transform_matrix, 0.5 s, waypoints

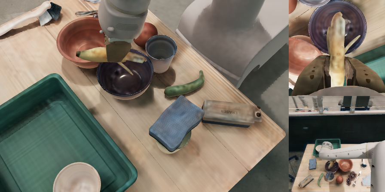R 558 8 134, 22 -12 -97, 52 86 1, 29. Camera 731 315 597, -30 -34 -89, -74 67 0
matrix: -0.826 0.518 0.224 0.558 0.503 0.855 -0.124 0.008 -0.256 0.010 -0.967 0.134; gripper: 0.029

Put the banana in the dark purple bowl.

matrix: -0.827 0.516 0.225 0.558 0.501 0.857 -0.124 0.010 -0.256 0.010 -0.967 0.117; gripper: 0.008
